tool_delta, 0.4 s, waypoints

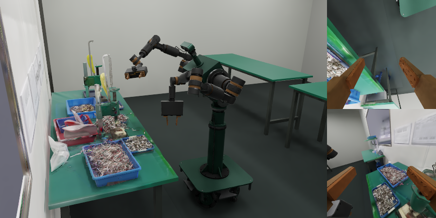R -191 444 1805, -7 7 -99, -99 15 8, 72. L 56 735 1737, 0 99 -17, 100 0 1, 52. Base. Camera 845, 0 34 94, 100 0 0

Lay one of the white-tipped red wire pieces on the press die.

R500500500500500500500 L500500500500500500499 B512484500
